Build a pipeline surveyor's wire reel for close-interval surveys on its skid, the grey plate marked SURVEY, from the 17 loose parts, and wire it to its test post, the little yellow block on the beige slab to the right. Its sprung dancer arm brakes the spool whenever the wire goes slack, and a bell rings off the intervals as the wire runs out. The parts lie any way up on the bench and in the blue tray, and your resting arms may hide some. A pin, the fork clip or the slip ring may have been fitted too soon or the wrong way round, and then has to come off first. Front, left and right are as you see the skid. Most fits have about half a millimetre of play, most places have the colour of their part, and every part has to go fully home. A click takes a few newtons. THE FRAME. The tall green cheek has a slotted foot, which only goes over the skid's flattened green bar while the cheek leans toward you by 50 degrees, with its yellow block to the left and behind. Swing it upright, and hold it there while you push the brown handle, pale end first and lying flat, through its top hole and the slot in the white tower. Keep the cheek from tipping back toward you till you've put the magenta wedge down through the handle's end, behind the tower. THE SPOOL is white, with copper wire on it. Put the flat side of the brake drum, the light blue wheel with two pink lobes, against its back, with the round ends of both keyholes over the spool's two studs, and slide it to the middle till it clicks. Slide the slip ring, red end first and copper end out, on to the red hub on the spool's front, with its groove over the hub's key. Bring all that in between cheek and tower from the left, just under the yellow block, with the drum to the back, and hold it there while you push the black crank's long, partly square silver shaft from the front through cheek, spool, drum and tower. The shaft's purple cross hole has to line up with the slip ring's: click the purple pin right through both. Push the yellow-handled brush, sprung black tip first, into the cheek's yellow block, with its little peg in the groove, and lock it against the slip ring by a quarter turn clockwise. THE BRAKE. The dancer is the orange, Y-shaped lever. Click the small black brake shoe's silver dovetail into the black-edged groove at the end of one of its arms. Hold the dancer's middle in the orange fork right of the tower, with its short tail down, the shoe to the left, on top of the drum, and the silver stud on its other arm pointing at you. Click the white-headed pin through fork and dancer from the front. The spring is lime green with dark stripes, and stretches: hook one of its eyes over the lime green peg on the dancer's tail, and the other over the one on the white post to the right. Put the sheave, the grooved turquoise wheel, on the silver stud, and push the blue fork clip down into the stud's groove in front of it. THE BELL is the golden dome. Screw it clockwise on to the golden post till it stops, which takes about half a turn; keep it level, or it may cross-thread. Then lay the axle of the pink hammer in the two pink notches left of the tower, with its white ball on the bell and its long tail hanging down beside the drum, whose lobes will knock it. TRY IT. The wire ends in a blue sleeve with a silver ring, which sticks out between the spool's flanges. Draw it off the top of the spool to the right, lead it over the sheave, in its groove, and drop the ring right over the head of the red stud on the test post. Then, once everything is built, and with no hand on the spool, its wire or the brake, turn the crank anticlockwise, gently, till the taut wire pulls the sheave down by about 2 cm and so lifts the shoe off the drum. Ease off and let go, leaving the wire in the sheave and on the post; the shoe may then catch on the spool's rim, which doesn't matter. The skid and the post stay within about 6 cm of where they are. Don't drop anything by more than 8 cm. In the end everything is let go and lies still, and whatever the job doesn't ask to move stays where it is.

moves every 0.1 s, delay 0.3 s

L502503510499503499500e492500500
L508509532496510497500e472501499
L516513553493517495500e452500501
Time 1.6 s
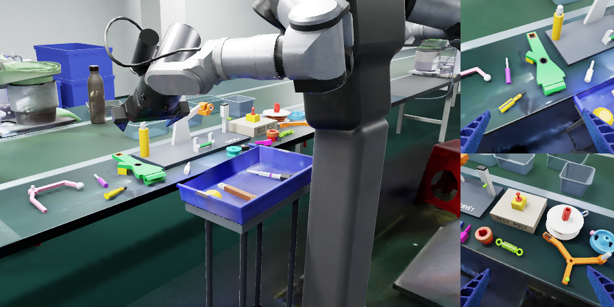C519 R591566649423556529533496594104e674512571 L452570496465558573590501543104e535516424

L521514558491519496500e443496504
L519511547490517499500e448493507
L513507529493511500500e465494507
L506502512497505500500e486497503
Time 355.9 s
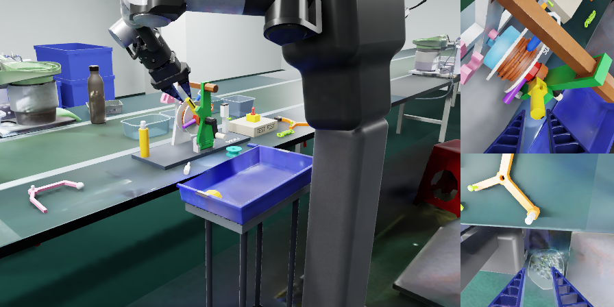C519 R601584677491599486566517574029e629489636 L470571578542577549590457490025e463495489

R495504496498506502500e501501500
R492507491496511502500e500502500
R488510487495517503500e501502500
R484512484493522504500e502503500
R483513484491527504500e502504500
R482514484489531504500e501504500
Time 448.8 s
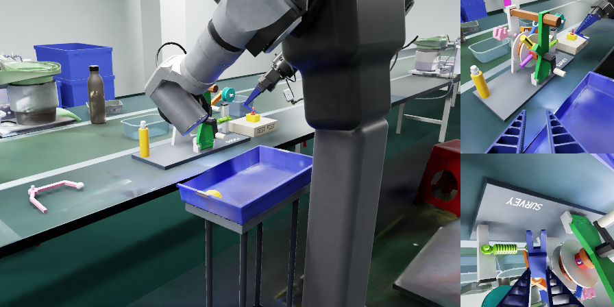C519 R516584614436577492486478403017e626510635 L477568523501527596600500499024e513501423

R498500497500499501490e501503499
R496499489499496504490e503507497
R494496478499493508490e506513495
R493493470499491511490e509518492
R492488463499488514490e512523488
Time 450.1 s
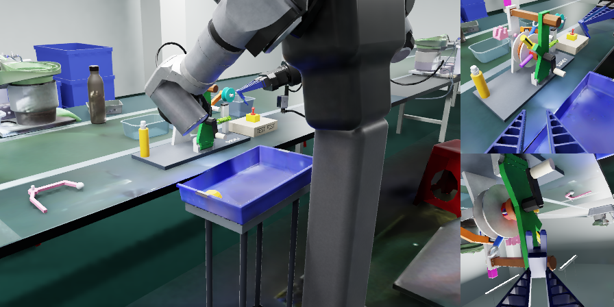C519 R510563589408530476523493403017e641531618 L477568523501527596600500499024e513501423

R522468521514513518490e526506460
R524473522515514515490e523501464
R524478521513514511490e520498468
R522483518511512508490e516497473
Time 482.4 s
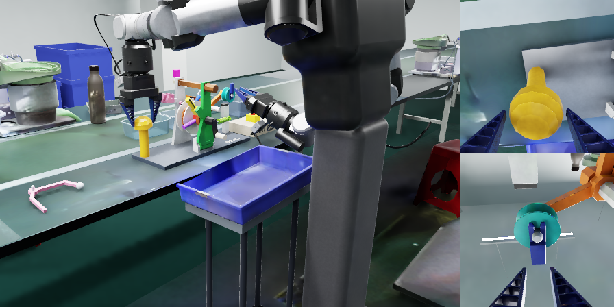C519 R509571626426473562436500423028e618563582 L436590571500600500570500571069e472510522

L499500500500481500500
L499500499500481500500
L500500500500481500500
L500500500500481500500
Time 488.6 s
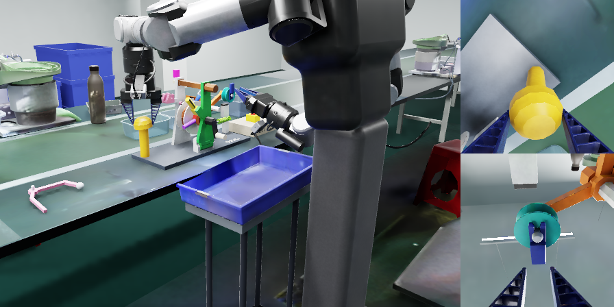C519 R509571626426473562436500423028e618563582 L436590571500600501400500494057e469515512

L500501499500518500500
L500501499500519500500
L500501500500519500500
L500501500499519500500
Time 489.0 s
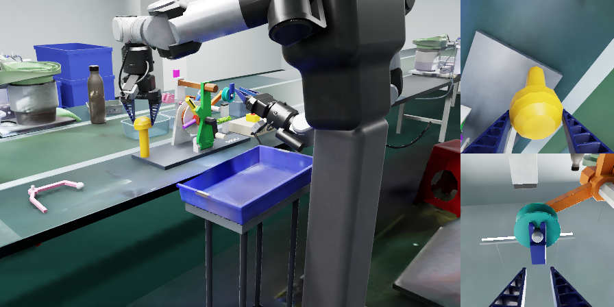C519 R509571626426473562436500423028e618563582 L436590571500600501403500523057e469514513

L500501500499519500500
L500501500500519500500
L500501500500519500500
L500501500500519500500
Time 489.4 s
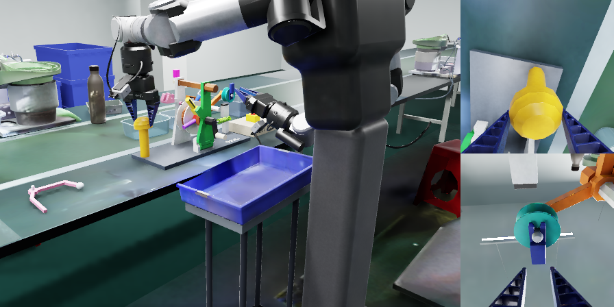C519 R509571626426473562436500423028e618563582 L436590571500600500415500553057e469513514

L500501500500519500500
L500501500500519500500
L500501500500519500500
L500501500500519500500
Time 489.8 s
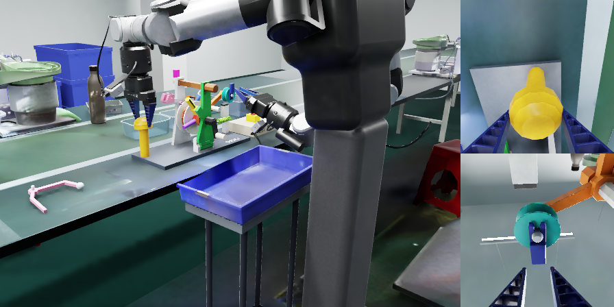C519 R509571626426473562436500423028e618563582 L436591571500600500431500573057e470513516

L500501500500518500500
L500501500500519500500
L500501500500519500500
L500501500500519500500
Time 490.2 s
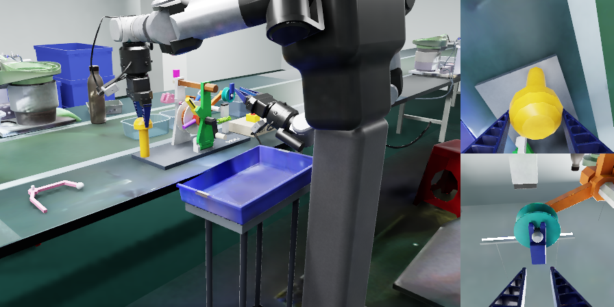C519 R509571626426473562436500423028e618563582 L436591571500600500458500591057e470512518

L500501500500519500500
L500501500500519500500
L500501500500519501500
L500501500500519501500
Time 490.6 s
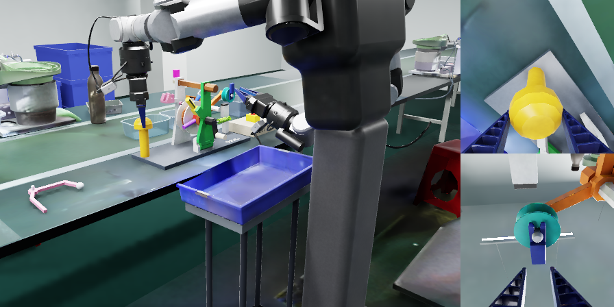C519 R509571626426473562436500423028e618563582 L436591571501600500486500599057e471512519

L500501500500519500500
L500501500499519500500
L500501500499519500500
L500501500500519500500
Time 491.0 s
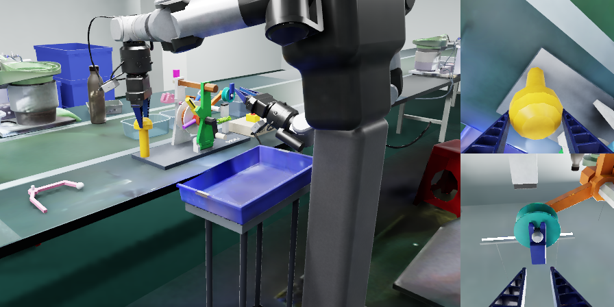C519 R509571626426473562436500423028e618563582 L436591571500600500515500599057e471511520

L500501500500519500500
L500501500500520500500
L500501500500519500500
L500501500500519501500
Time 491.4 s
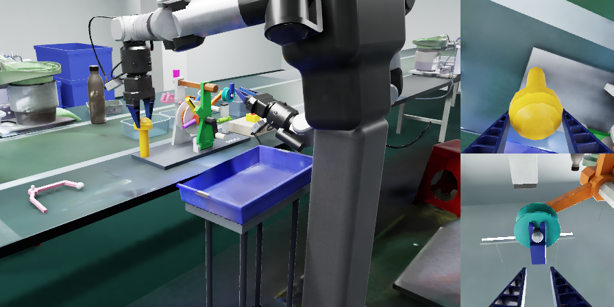C519 R509571626426473562436500423028e618563582 L436591571500600500539500592057e472511522

L500501500500520501500
L500501500500520500500
L500501500500519500500
L500501500500519500500
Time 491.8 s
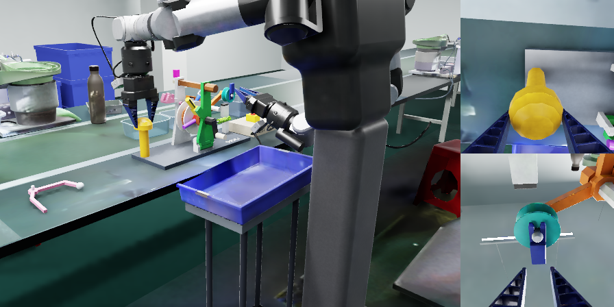C519 R509571626426473562436500423028e618563582 L436591571500600500567500574056e472511522

L500501500500520500500
L500501500500520500500
L500500500500520501500
L500500500500519501500
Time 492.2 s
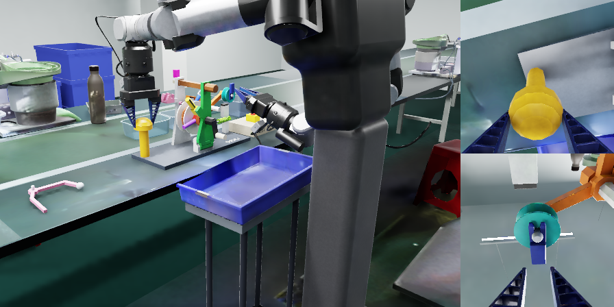C519 R509571626426473562436500423028e618563582 L436591571500600500584500555056e472511522

L500500500500520500500
L499501500500512500500
L499500500
hold
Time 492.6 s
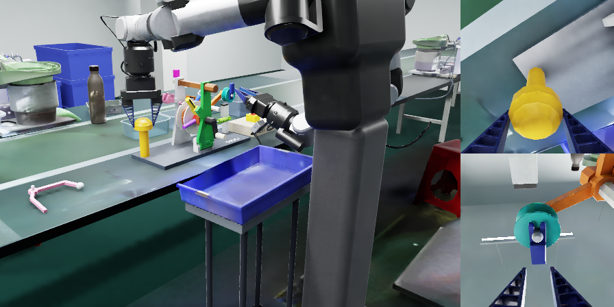C519 R509571626426473562436500423028e618563582 L436591571500600500597500525058e472511521

hold
L500500500500501500514
L500500500500501500512
L500500501500500500507
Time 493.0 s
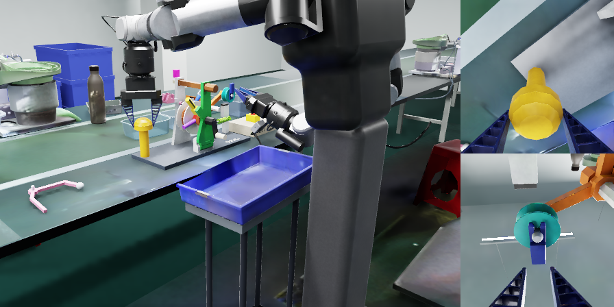C519 R509571626426473562436500423028e618563582 L436591571500600500597500523058e472511521

L500500501
hold
hold
L500494500
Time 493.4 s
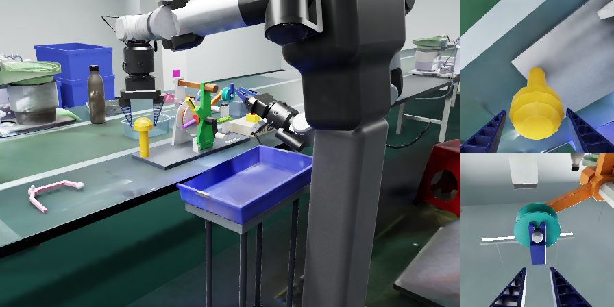C519 R509571626426473562436500423028e618563582 L436591571500600500597500522069e472510521

L500488500
L500485500
L501485500
L501485500501499500500
L500489501
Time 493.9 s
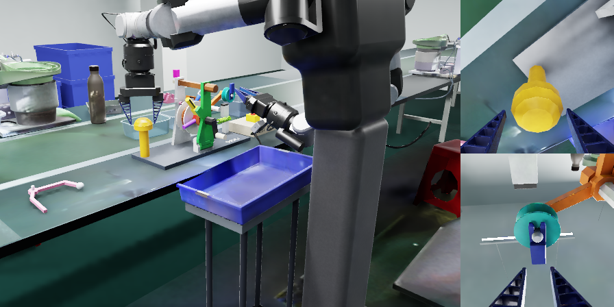C519 R509571626426473562436500423028e618563582 L436588570500600500598500522069e471509521

L500495501
L501498501
hold
hold
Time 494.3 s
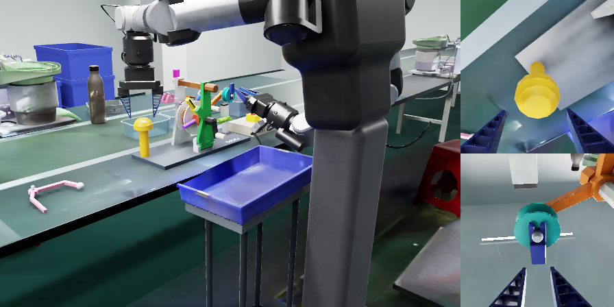C519 R509571626426473562436500423028e618563582 L436584570500600500597500523069e469506518

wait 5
L487477489e496487497
L467434467e489464484
L463422462e489458480
L481458481e496477490
L498493498
L500502499
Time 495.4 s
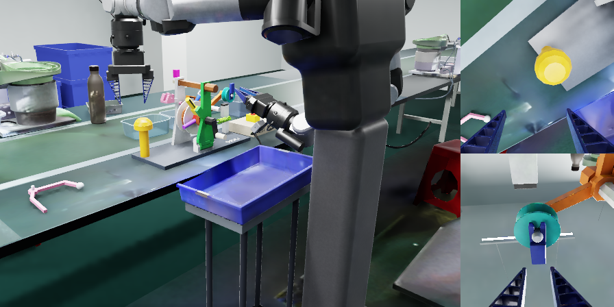C519 R509571626426473562436500423028e618563582 L428567562500600500597500523069e468500516

hold
hold
L499504499e499502499
L496512497500497501500e498507495
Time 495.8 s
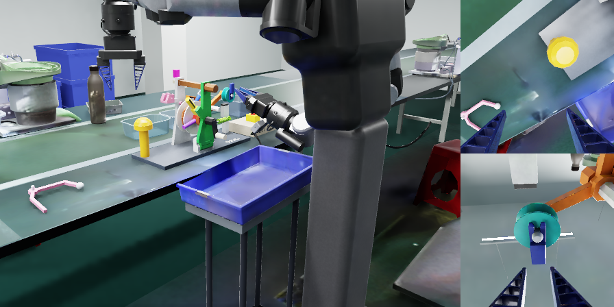C519 R509571626426473562436500423028e618563582 L426561559500600501597500523069e467495513

L492523492500492503500e497514490
L489532488501488504500e495520483
L486540485502486504500e496525479
L484546481503484505500e497529476
L484548476504482507500e498531470
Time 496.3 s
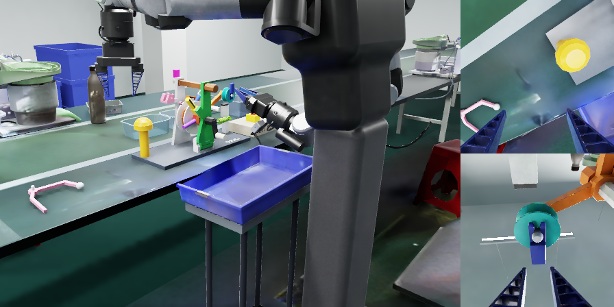C519 R509571626426473562436500423028e618563582 L423567557497600501595503531069e466499510

L484548473505480508500e501531465
L484547470506479508500e504531463
L484543467507479509500e507529461
L484538464508479509500e510526458
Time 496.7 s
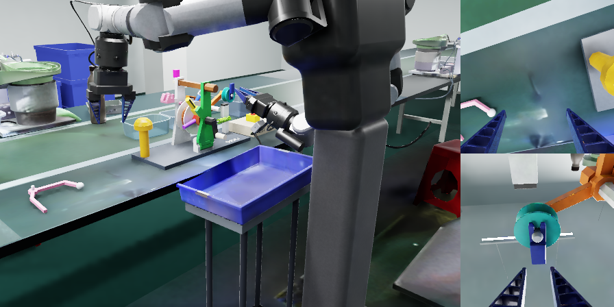C519 R509571626426473562436500423028e618563582 L416586549487599504583509555069e465510499

L486531464509480510500e512522457
L487524463510481510500e515518456
L490517465511483510500e516513457
L491510467511484510500e517509460
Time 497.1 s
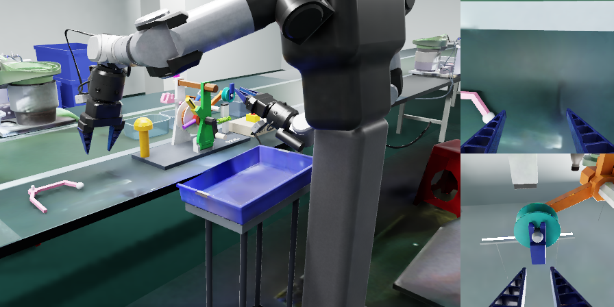C519 R509571626426473562436500423028e618563582 L408602536471595508560511580069e468522483

L494505471510487509500e517506464
L496501475509490508500e516503469
L497497479508492507500e514500473
L499496484507494505500e512499479
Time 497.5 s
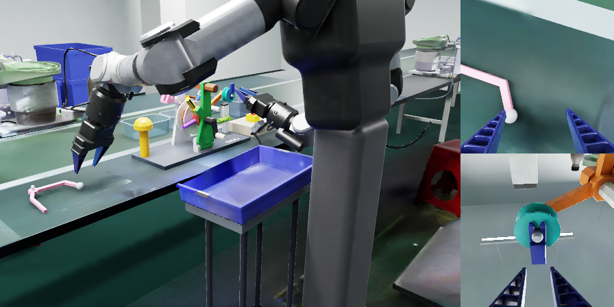C519 R509571626426473562436500423028e618563582 L403608522454588514536504593069e474527466

L500496489505496504500e509498485
L500497493503498502500e505499491
L500498498e502499497
hold
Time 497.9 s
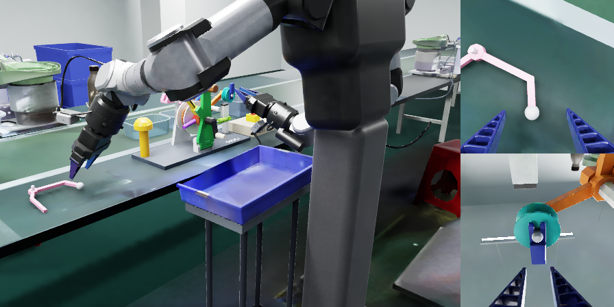C519 R509571626426473562436500423028e618563582 L402608514445581517525496597069e480527456

hold
hold
hold
L498503501500500500479
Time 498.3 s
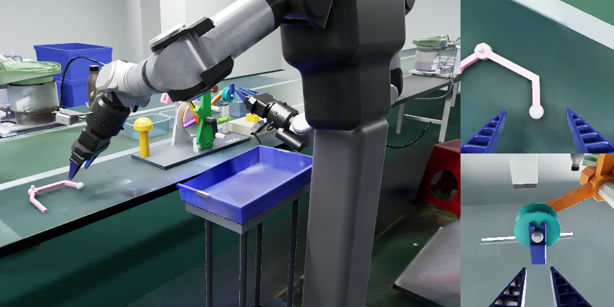C519 R509571626426473562436500423028e618563582 L402607513443580518524495597069e481527454

L496506501500500500479
L495508501500500500466
L494509501500500500476
L493510502499500500487
L493511502
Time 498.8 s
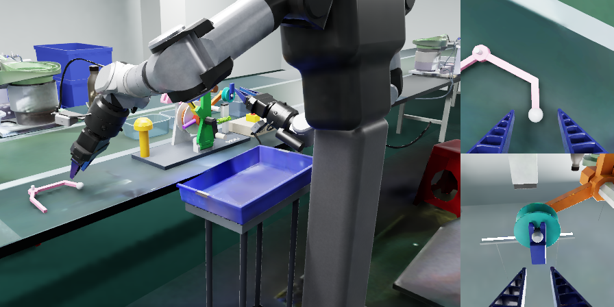C519 R509571626426473562436500423028e618563582 L401609514443580519524495597038e480528456

L493511502
L492512501
L492513501
L493512502
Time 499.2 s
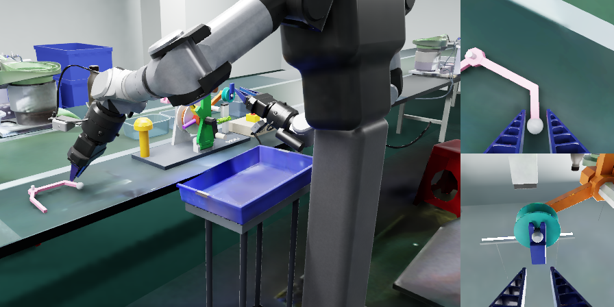C519 R509571626426473562436500423028e618563582 L398613515443580518524495597026e480531460

L496508501
L498503500500500500474
L500501499500500500474
L500501500500500500488
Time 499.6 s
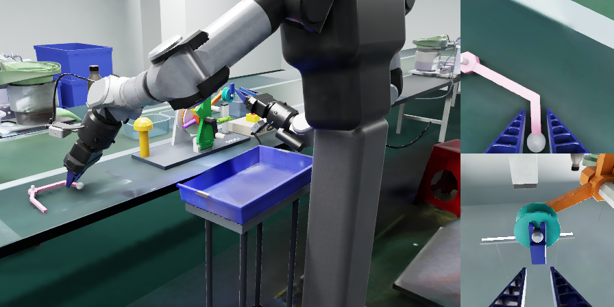C519 R509571626426473562436500423028e618563582 L395616515443580518524495597026e479533463

L500501500500500500491
L500501500500500500491
L501501500500500500491
L501495500
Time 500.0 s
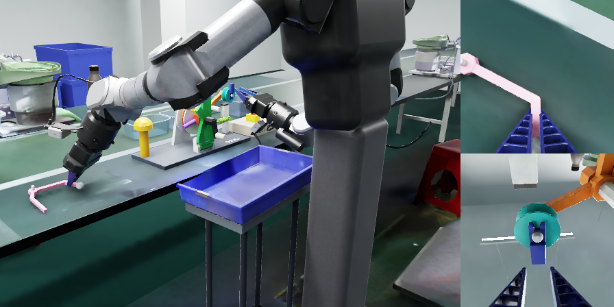C519 R509571626426473562436500423028e618563582 L395617515443580518524495597010e479532463

L501489500
L499484500
L498485500
L499485500
L499484500
L499484501
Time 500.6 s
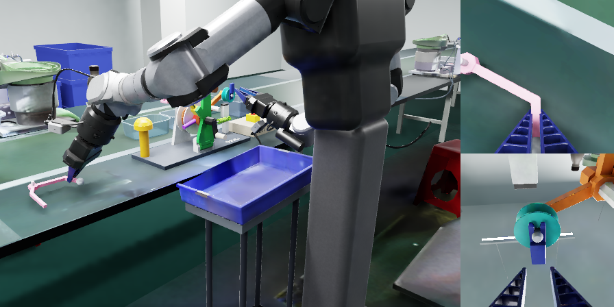C519 R509571626426473562436500423028e618563582 L395612515443580518524495597010e479530462

L499485500
L499491500
L499496500
hold
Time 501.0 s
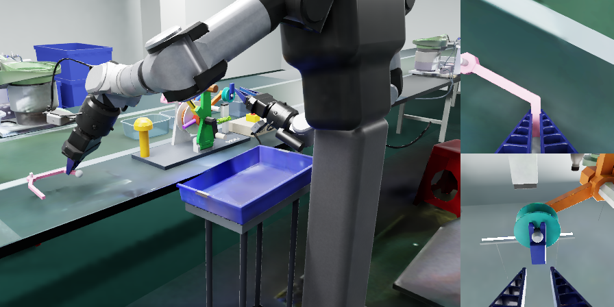C519 R509571626426473562436500423028e618563582 L395607515443580518524495597010e478528460

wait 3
R499495494504498498500e505499502
R499483479515492494500e517495508
R501473459526486490500e531490514
R505473447532484487500e538485516
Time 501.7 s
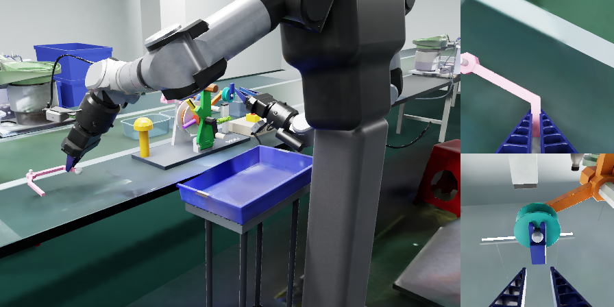C519 R509570625425472560436502423028e621562584 L395606515443580518524495597010e478527459

R508479447530485489500e535484514
R508488464519490493500e523488509
R503495485507496497500e509495504
R501498496
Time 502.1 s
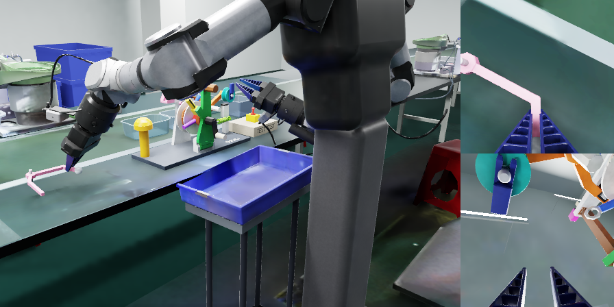C519 R510560605410466529458546422028e630558588 L395606515443580518524495597010e478527459

hold
hold
hold
hold
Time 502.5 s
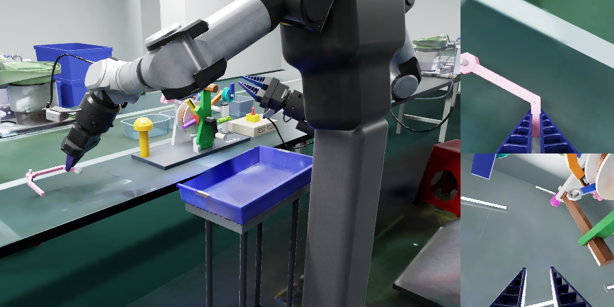C519 R511559601409467523462552423028e634556591 L395606515443580518524495597010e478527459

R497499497501499500500e498500502
R489495487504495499500e494500509
R478489474508488498500e489498519
R472484461512483497500e483495528
R471484451515480496500e479492536
R473486443520478495500e474487541
R479492441524478494500e471482543
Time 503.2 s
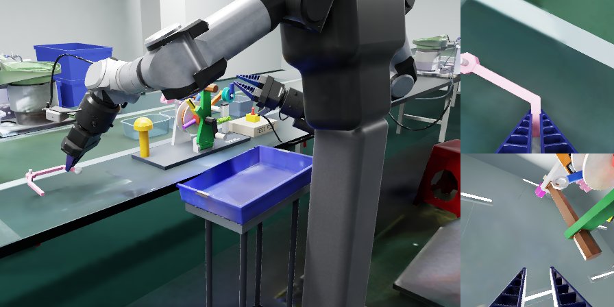C519 R503556592405469506475561425028e630554598 L395606515443580518524495597010e478527459

R486499443528478493500e470476544
R493507450531479492500e470470543
R499513463532482493500e471465540
R503518477533485494500e473461536
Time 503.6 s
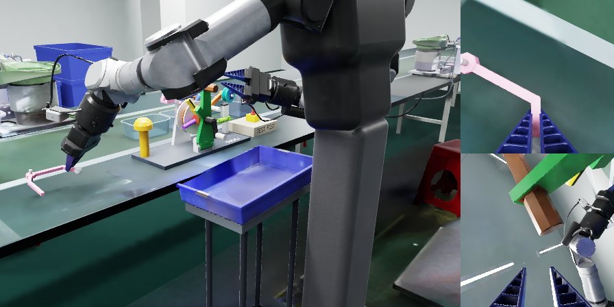C519 R495554571406481472501581442028e621548612 L395606515443580518524495597010e478527459

R505521492534489494500e476458531
R505519505532492495500e480458526
R505516513530494496500e484460520
R503512519526497498500e487464515
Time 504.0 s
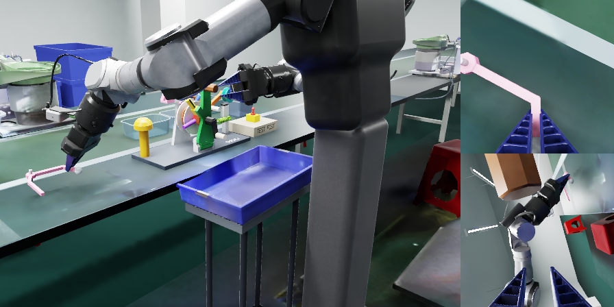C519 R495563558416516448521598495028e609532629 L395606515443580518524495597010e478527459

R502506520521498499500e491470511
R501503517516499499500e494477507
R500501510509500500500e496487504
R500500503503500500500e498495501
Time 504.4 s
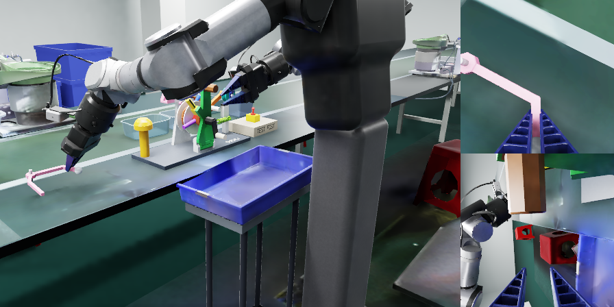C519 R497569565420539454525591533028e604518636 L395606515443580518524495597010e478527459

hold
hold
hold
hold
